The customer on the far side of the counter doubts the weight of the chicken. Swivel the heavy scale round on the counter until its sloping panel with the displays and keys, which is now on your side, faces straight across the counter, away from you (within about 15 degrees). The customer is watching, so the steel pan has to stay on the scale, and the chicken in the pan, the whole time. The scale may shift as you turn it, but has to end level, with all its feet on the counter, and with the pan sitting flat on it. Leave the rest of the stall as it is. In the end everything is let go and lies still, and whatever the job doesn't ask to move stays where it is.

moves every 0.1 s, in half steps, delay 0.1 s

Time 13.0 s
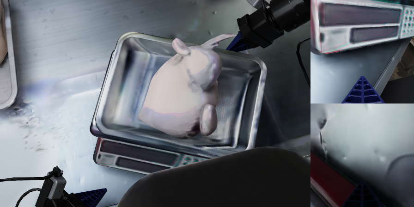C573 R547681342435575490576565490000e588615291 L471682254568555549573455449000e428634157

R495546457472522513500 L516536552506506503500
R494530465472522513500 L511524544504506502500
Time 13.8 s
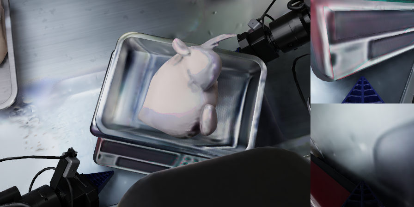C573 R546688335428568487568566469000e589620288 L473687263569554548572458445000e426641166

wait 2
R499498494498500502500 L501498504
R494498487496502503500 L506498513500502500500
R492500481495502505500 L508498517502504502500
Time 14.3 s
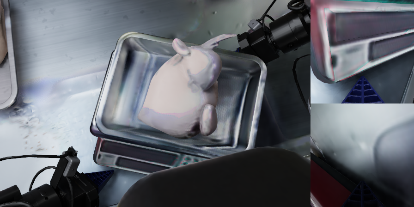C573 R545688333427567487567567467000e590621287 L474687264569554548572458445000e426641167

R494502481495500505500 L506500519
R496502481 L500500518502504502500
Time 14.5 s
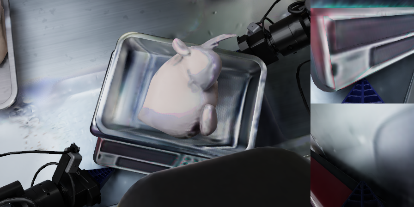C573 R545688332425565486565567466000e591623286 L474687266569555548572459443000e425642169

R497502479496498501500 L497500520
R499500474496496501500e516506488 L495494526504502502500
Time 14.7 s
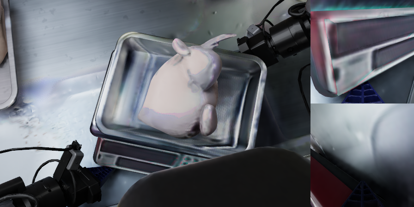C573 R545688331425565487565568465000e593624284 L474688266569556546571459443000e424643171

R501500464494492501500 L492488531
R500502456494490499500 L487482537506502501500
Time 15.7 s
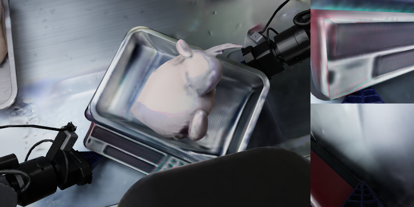C573 R548688321427566482568567471000e603625277 L467689276568560543571464439000e418645183

R492502451498492504500 L491482539506502499500
R492498451497492506500 L493480537506502499500
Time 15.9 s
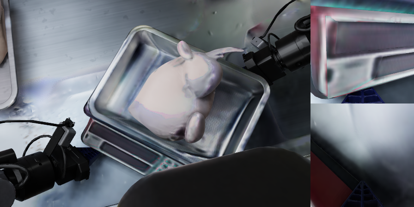C573 R549688320427566481568567471000e605625275 L466689278567560542570465438000e417645185

R490496436497492506500e535508460 L493480541508502499500
R492502436495492505500 L493482539508502501500
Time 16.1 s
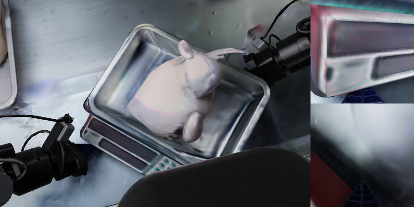C573 R549688315427566482568568472000e608625272 L464689281567561542570466437000e416645189

R490498452495496505500 L497482538506502499500
R490494454495498505500 L499480540506502499500
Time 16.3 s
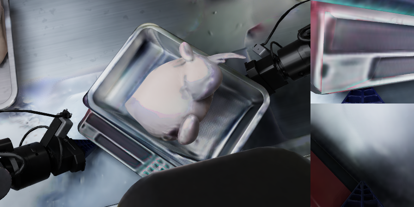C573 R550689314427566482568568472000e610625270 L463690283567562541570467437000e415645192

R485494440495500505500e534504454 L497480542508502499500
R490498438495498505500 L496478544508504499500
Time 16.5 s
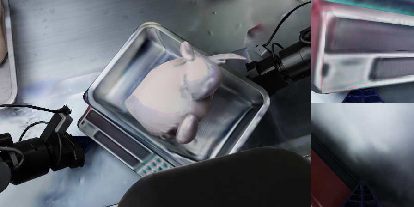C573 R550689310426566484567568470000e613625266 L461690287566562541570468436000e415645195

R486494454497498506500 L503480539506504499500
R484494454495500505500 L503478541506504499500
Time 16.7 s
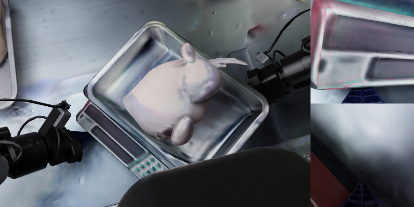C573 R550689307426566485567568470000e616625263 L460690289566563540569469435000e414645198

R483492456495502505500 L505478541506504497500
R481492455495502505500 L505478541506502497500
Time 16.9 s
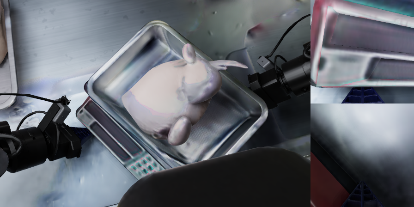C573 R550689305426566486566568468000e618625259 L459690292566564540569470434000e414645201

R481490457497504506500 L507478539506502497500
R479490457497504506500 L511478542506504497500
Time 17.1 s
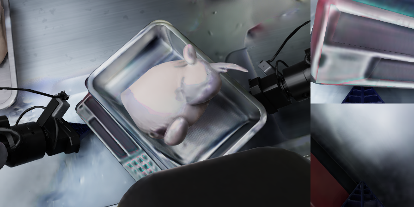C573 R550690303426566488565568466000e620624257 L458690294566564539569470434000e413645203

R479490455495504505500 L513478544506504497500
R478488453495504505500e519494464 L515476542507504495500
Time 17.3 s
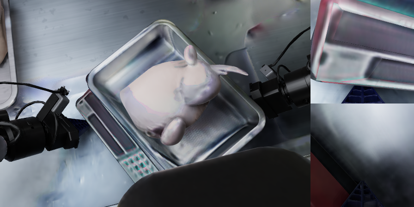C573 R550689301425566491564568463000e622623252 L458690297566565538568471433000e413645207

R476490447496504503500 L513476544507504495500
R472486452497504506500e517492460 L519474543505504495500e505498541
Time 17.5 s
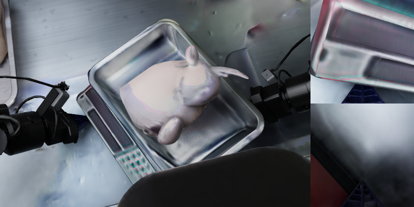C573 R550689299425566494563567461000e624622249 L457690299566565538567471432000e413644211

R471492442495504505500 L514476550506502497500
R471492456497506506500 L519478541505504495500
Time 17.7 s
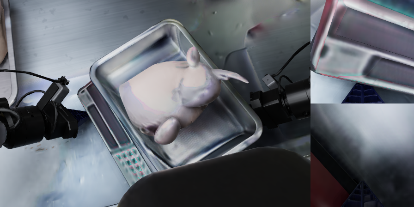C573 R549690294425566496562567459000e625621246 L456690303566565538567472432000e413644214

R473490458497506506500e510492465 L523478539505504493500
R468490452495506505500 L521476543505502493500
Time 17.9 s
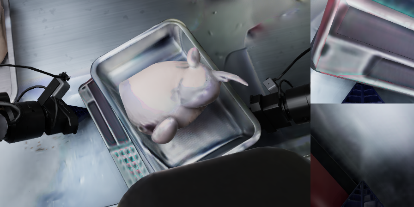C573 R549690293425566497561567458000e626621243 L456690306566565537567472431000e414643217

R460486451497508506500e511490459 L523478539505502493500
R463490441495506505500 L521476539505502493500
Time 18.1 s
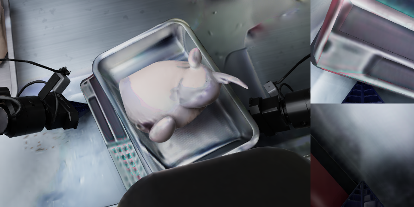C573 R547690290425567501559567454000e627620239 L456690309566565537567472431000e414643220

R469488456497506506500 L529476540503504492500e511494540
R471488462497506506500 L528476546503502492500
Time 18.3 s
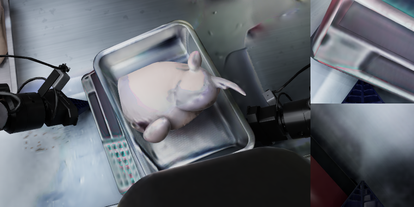C573 R545690286425566503557567452000e628618236 L456690312566565536567471431000e415642223

R470486464497506506500 L529478540503502492500
R470486466499506506500 L531480538503502490500
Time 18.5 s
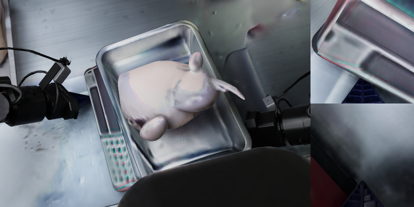C573 R544690285425566505556566450000e629618233 L456690314566565536567470432000e415642226

R470486466499504504500 L534480537503502490500
R470486466498506504500 L534478535501500490500
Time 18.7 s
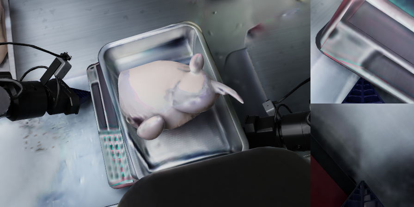C573 R544690282425566507554567449000e629616230 L457690318567565536567469432000e417641230

R460484463499508504500e504492470 L534478535499500490500
R459486455499504506500 L534478535500498488500
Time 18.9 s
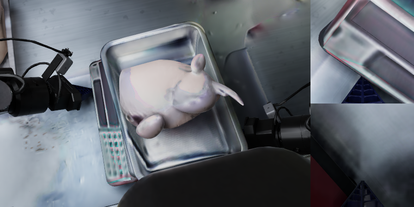C573 R543690280426567509553566447000e630616229 L458690321567564536567467433000e418640233

R451484460499506508500e500498472 L534480533500498488500
R454486452497504508500 L534478535500498488500
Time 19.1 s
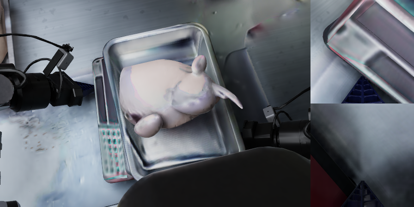C573 R544691282427568512553566447000e630615227 L459690323568564536567465435000e419640236

R426484432497508510500e497502463 L534478537500498488500
R441486438495502509500 L534478535500498488500
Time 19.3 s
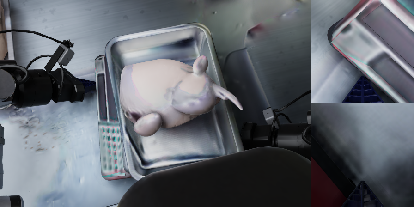C573 R543691281428568514552566446000e630615226 L460690326569563537568462437000e420639238

R419486425495506511500e494508467 L536480533498496488500
R434488433495500511500e493512475 L538478531498496486500
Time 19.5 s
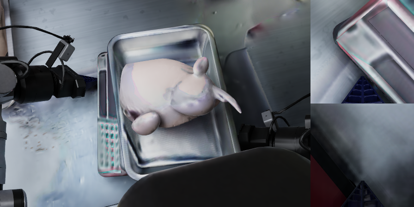C573 R540691278428568518550567445000e630614224 L461690329569562537568460439000e422638241

R426490432495500511500 L542480532498496486500
R422494434497500510500e487524474 L556482535494494481500e532492536
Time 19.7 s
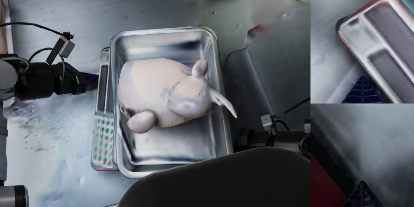C573 R536691276428567519548567444000e630614223 L461690331569561538569458441000e422637242

R441488442495498509500 L552480535496496481500
R413492424494498513500e485530472 L572476539497496479500e535492539
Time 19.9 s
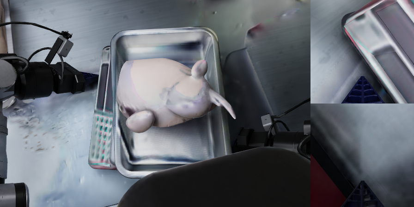C573 R537690276428567519548567444000e630615223 L462690333570560538569455444000e424636245

R422494428497498510500e486528470 L555478529500498486500
R439484428493496511500 L536484517500498488500
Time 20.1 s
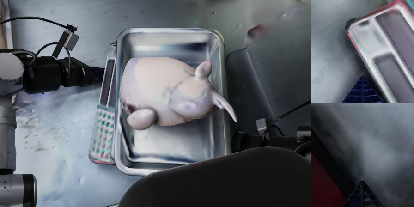C573 R537691277429567521548568445000e629616221 L464690335571559539569453445000e427635247

R500500500500500500500 L500500500500500500500
R500500500500500500500 L500500500500500500500
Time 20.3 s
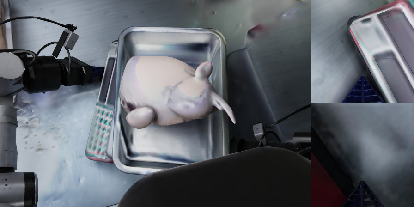C573 R532691271428567520547568444000e629616220 L465690337571558540569452446000e427635248

R510500515 L497500490
R507500509 L497500494
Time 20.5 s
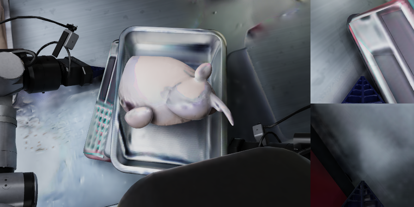C573 R533690272428566520547568444000e629616220 L465690336571558540569452446000e426636247

R505502505 L497500496e497502496
hold
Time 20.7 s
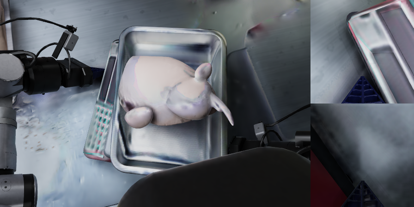C573 R533691273428566520547568444000e629616220 L465690335571558539569452446000e426636247

hold
hold
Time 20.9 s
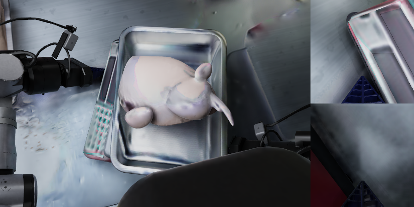C573 R533691273428566520547568444000e629615221 L465690335571558539569452446000e426636246

R524482505500488498500 L470480496510500503500
R545462510498478498500 L440460494517502506500
R566468553505478493500 L426462460515502508500
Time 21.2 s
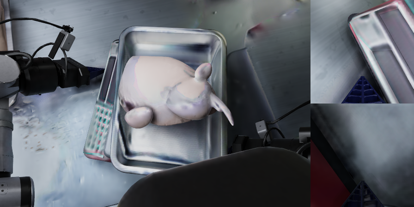C573 R537686273427567513552568448000e631611224 L459686334570557542570457443000e422636243

R573478590511480489500 L433472427511502509500
R559486622515482490500 L453486395505504511500
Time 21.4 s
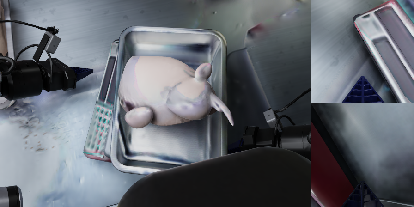C573 R545684281428569510558567454000e632609230 L452683327569558544571461441000e417638235

R542492632517482494500 L474486386505506509500
R529494637519482496500 L479492380503504506500
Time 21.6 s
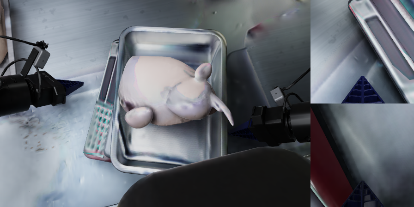C573 R549683294429570509563568463000e630612239 L449682316568559544570464439000e413640223

R525494636517484496500 L471498379
R521494636517484496500 L473498380
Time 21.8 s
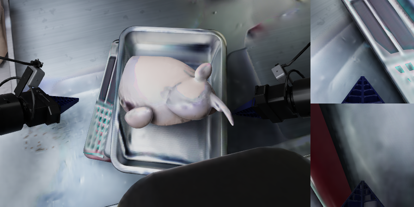C573 R552683308430571509566569472000e627615248 L446681304567560544571465439000e410641211

R521496634517484496500 L475498380
R519498635515486494500 L483500379
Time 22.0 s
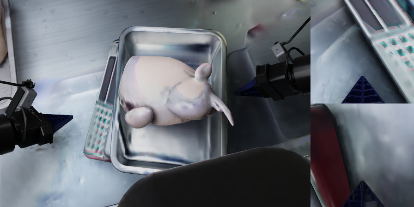C573 R554682321430571509569570481000e621618259 L444681292567560544571465438000e409641199

R515500637515488492500 L487502377498498500500
R487504631515488492500 L517508383498498498500
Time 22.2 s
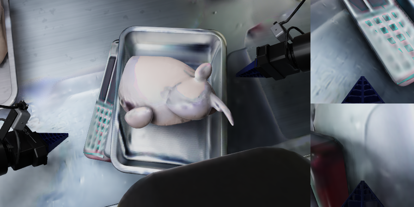C573 R556683335432573509572569489000e613619270 L443681279567560544571465439000e410639188

R462510624513488494500 L542514392501498496500
R415514580504486497500 L583516430503500494500
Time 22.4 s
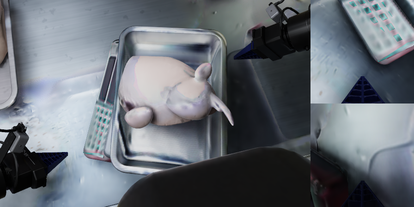C573 R553684348433574510574567497000e601619281 L447683268568559544571464439000e415639177

R384516542498488500500 L605518465503500492500
R412520495491488505500 L586514505507500495500
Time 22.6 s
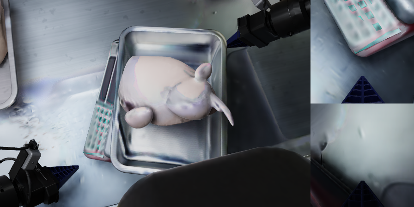C573 R541686353433574507574567500000e589617289 L457685264569557545570463439000e420641172

R458518468483494508500 L547516530506498499500
R489514476487500504500 L519506527
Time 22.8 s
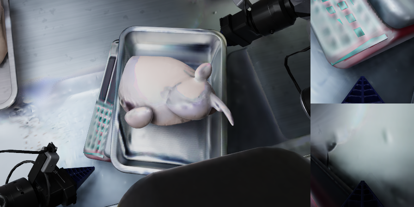C573 R536688350431572501572569498000e582616292 L462687267569556547570465439000e423643172

R493502493 L507500509
hold
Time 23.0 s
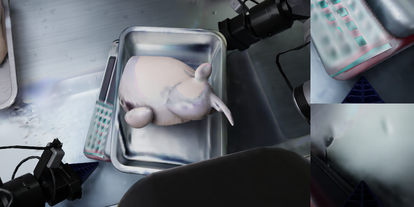C573 R535688349430572500572570496000e581616292 L463687268569555547570465438000e424644173

hold
hold
